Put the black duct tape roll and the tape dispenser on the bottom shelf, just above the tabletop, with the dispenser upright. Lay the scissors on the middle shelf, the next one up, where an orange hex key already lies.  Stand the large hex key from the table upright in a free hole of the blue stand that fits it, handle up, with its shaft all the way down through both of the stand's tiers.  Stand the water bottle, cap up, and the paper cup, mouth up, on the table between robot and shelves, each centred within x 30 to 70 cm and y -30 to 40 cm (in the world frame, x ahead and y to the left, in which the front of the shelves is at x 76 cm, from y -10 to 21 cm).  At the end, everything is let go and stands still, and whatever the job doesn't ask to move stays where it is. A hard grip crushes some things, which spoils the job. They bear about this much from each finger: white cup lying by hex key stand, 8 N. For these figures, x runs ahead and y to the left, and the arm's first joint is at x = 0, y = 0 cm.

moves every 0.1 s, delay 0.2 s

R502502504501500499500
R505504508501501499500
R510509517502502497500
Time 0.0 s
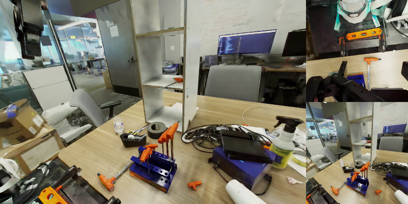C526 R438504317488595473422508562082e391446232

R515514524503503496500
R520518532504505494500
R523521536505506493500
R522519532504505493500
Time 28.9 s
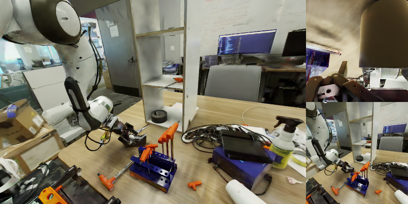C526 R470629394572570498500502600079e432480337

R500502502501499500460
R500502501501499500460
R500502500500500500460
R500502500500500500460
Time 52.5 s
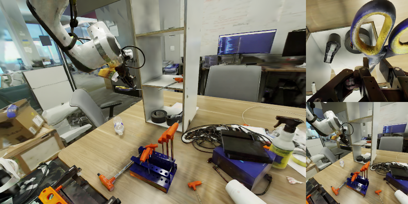C526 R470551421525591533424497565020e434443296

R522467472500489497490
R529480474504488495490
R536497477508486493490
R542508479512484491490
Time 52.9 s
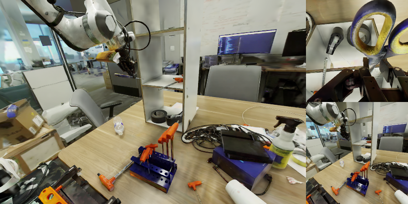C526 R475537416522591536418497557020e428439289

R532510482509488492490
R533513487510488492490
R532513495511488492490
R527510498509490493490
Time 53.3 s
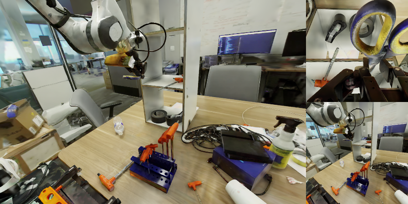C526 R486540413521585548411497546020e429439287

R530513506508491493490
R532513516508491493490
R525509516507493494490
R526508526506494496490
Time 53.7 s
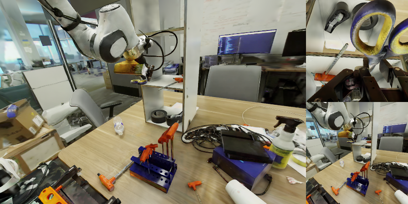C526 R493544414521579557407498537020e435441290

R526506534505495497490
R525504537504496497490
R525504543503497497490
R523505547502498497490
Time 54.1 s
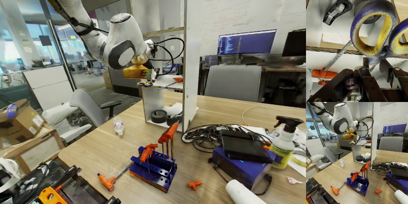C526 R499546421520576562405498533020e444445294

R521505551502499498490
R516503540
R517503541
R519503541e506524532
